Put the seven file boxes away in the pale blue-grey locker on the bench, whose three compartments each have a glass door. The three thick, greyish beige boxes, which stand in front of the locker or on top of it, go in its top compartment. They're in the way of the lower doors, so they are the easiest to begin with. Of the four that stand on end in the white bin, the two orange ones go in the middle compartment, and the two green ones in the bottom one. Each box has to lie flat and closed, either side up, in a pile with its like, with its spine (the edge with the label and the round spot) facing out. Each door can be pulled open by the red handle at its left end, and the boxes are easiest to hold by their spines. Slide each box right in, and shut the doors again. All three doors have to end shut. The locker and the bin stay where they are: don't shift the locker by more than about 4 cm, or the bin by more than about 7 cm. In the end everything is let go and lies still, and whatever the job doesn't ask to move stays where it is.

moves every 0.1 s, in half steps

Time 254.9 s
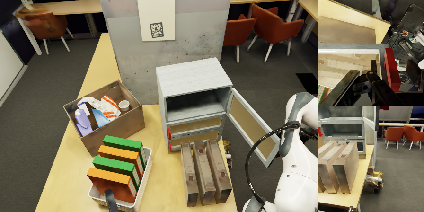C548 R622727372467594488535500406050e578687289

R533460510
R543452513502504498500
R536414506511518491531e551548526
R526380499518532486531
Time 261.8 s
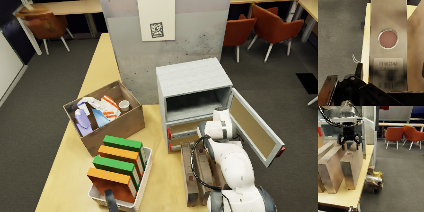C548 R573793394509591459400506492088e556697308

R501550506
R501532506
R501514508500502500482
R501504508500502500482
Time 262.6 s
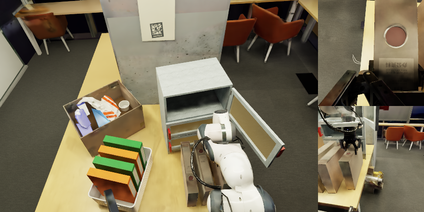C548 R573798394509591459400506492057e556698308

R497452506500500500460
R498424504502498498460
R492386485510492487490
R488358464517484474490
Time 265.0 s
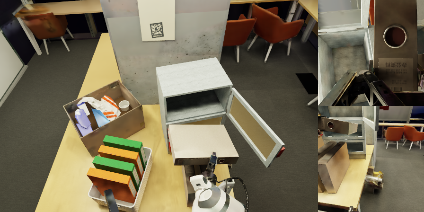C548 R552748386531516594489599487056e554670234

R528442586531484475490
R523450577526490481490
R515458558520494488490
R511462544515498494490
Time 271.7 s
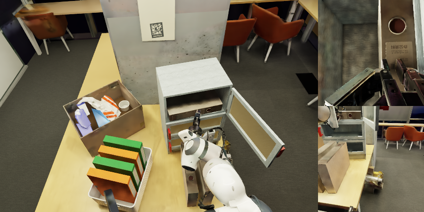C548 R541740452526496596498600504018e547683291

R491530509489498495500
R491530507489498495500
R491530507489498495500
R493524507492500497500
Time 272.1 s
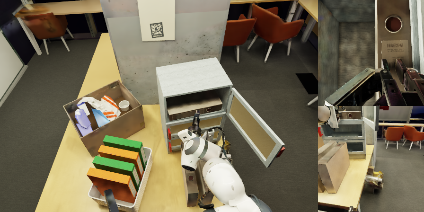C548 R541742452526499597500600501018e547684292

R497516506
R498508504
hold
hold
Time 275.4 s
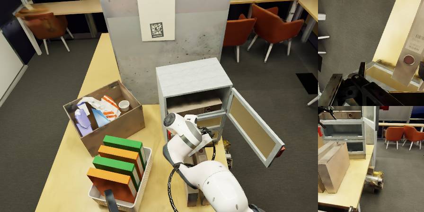C548 R545754404551586510419551470081e545678283

R504540470446542548500
R504544470448540550500
R504558470448540550500
R503568472446540552500
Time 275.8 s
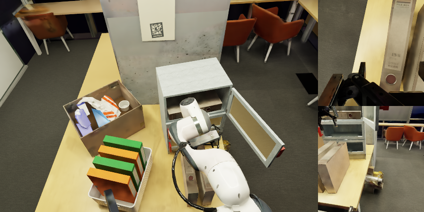C548 R545760397525594479404521480081e548685294

R505596478453534543500
R506618485460528535500
R505618493473518521500
R503604494482510512500
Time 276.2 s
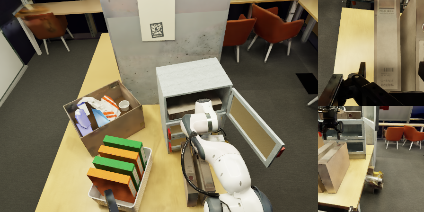C548 R546775395505592461400501490081e552694304

R502576498491504505500
R502556502
R504532500
R506518497
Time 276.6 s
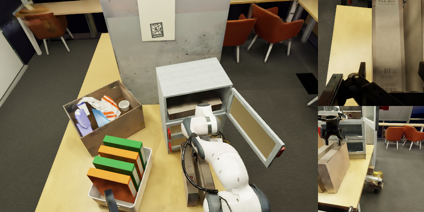C548 R545785395503591458400499491081e552698308

R507508495
R507506495
R507506495
R507506495
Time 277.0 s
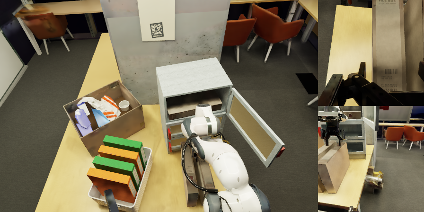C548 R545786395503590457400499492081e552698308

R506504497
R504500496
hold
R498496498
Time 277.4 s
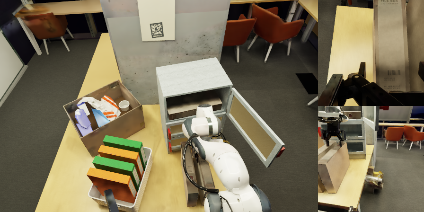C548 R546786394502590457400499492081e553698308

R498496500
R498496498
hold
hold
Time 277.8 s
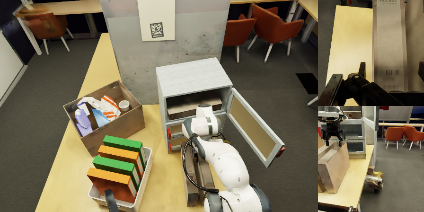C548 R545786394502590457400498492081e553698308

hold
hold
hold
hold
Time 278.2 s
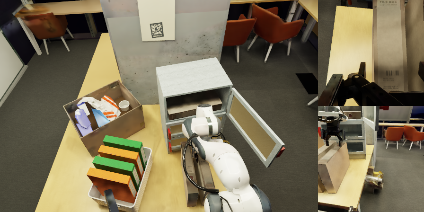C548 R546786394502590457400498492081e553697307

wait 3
R500510502
R500518502500502498500
R500526502
R502532502
R502540502
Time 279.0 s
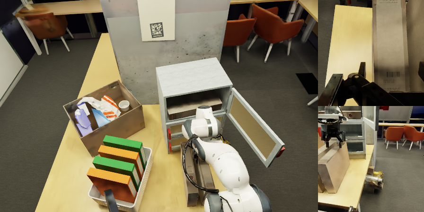C548 R545789394502590457400499492081e553697308

R502548502
R500556504
R497560506
R499546506
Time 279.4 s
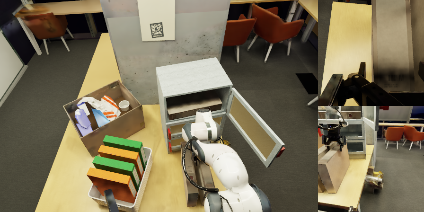C548 R545795393502590457400499492081e553698308

R501532506
R501516508500500498489
R501506508500500496489
R503506508500500496460
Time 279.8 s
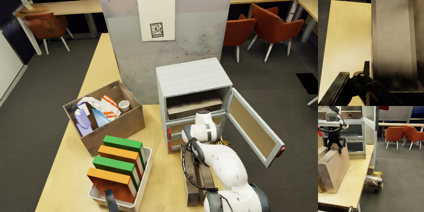C548 R545797393502590457400498493068e553699309

R503506508500500496460
R503494508500500498460
R503482508500500498460
R503450506500498496460
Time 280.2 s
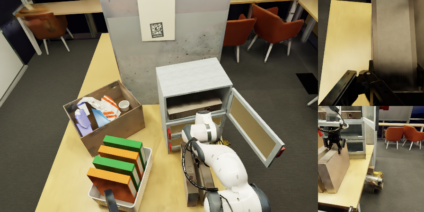C548 R545797393502591458400498493056e553698308

R504420504503498494460
R505376489512490481460
R507346473520482468490
R506340452529472455490
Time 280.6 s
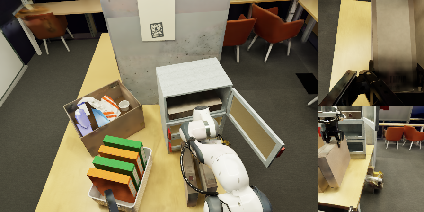C548 R546783395511593465401507488056e551692302

R502348432536466448490
R501374422543460447490
R504396418547458447490
R506416418546454449490
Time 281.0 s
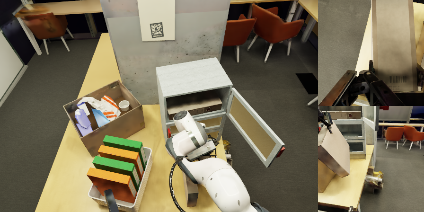C548 R544764388540591490411537473056e546677281

R505428422546452451490
R502434430548448455490
R497436437547446457490
R496436447549444461490
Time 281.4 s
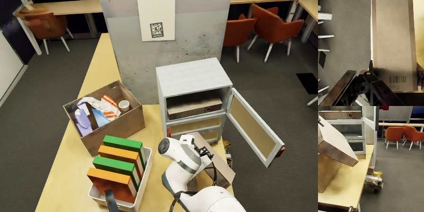C548 R542756380559578523431563464056e547670258

R493434457549444461490
R491430473549444463490
R489428487550444466490
R491426507550442468490
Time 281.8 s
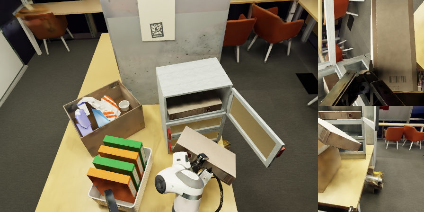C548 R540749377560559553452580464056e549669240

R493422521550442468490
R504418537550444468490
R512414550548448467490
R525412559546454469490
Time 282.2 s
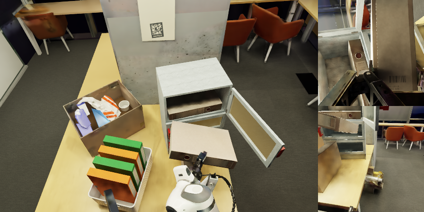C548 R539741381546533582477594475056e550670230

R534412567544460471490
R538416567539468476490
R539420565535474480490
R527432558528480485490
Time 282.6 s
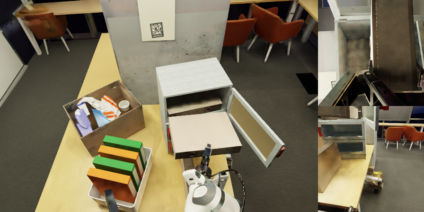C548 R545733388531510595496600491056e551670230

R520440555522486488490
R511448546517492492490
R505452541515496496490
R504454535512500497490
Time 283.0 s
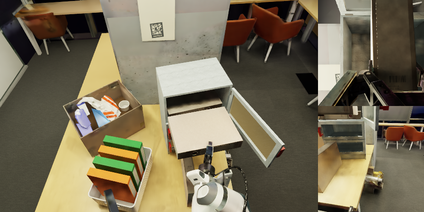C548 R546732390525505597500600495056e551670231

R504456533512500499490
R504454533512502499490
R504454533512502499490
R505462529508502499490
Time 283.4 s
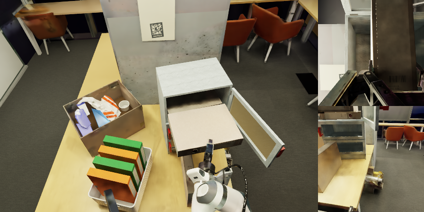C548 R547728393526502597500600498056e551670232

R502478520
R501492510
hold
hold
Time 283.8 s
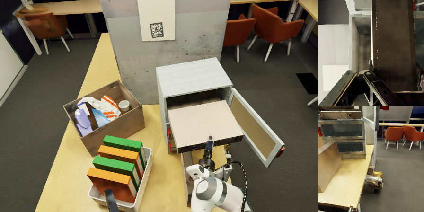C548 R547726395526501597500600499056e551669234

R500502496
R500500496
R500500496
R500500496
R500500496
R500500496
R500500496
R500500496
R505500507
R512500518498500498490
R510502531
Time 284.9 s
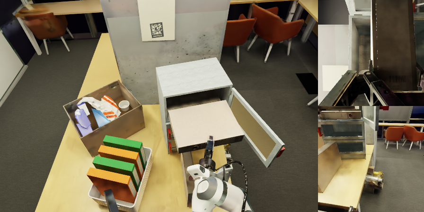C548 R548726395526500596501600499056e551669235

R505502543
R497504562
R489504575
R482504599
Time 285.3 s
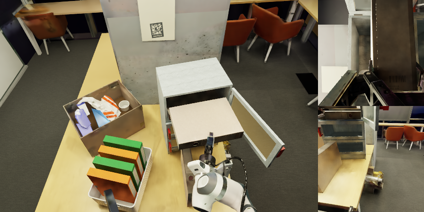C548 R548726401527500596501600499056e551669241

R480506618
R476508634
R473510644
R470512650
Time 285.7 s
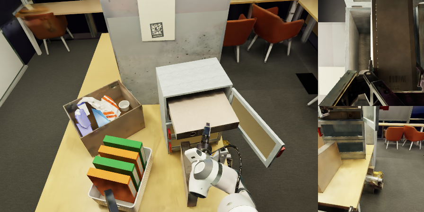C548 R547725414526500596500600500056e551669253

R470512650
R471518646
R471522640
R474528618
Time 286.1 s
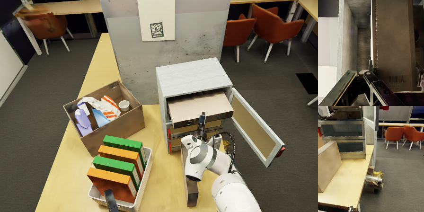C548 R544726434526499597502600501056e550673271

R476532598494500501490
R480528568494500503490
R485522545494500503490
R487514529494500503525
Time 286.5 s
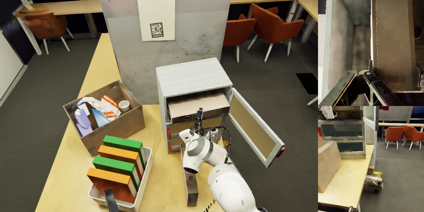C548 R542729443526499597502600501056e549677280

R488510519494500503525
R488508513494500503525
R491512509494500503518
R494520485492500503509
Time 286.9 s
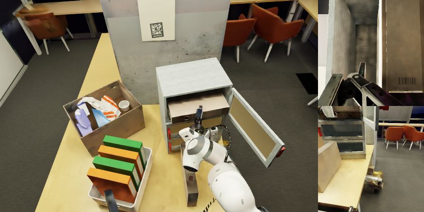C548 R542727444526498597502600502081e549677281

R499524462492500503500
R504522436492500501500
R508520412492500501500
R511514411
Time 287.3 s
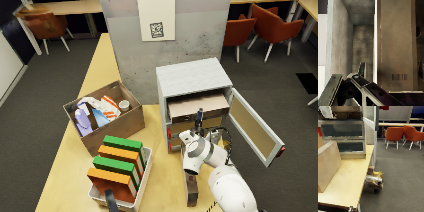C548 R542728439526500597502600500081e549675278

R512510417498500504500
R510508437500500504460
R507510455500500504460
R505510474502500502460
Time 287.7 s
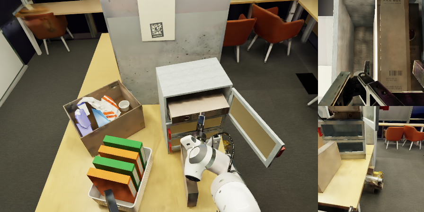C548 R543728432526500597501600499063e549673271

R504512486502500502460
R500512504502500502460
R498514516500500502469
R493514539500500502479
